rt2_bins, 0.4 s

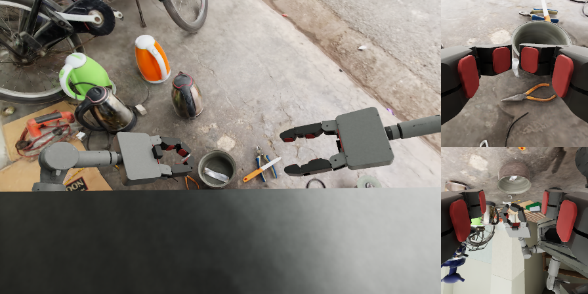R 423 -244 252, 0 85 -53, -100 1 1, 106. L 462 117 139, 28 -69 -67, -94 -34 -4, 2. Base. Camera 139 1 948, 41 -1 -91, -1 -100 0

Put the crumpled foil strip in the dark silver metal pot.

0 128 128 128 128 128 128 0 122 112 125 139 130 119 255 128 128 128
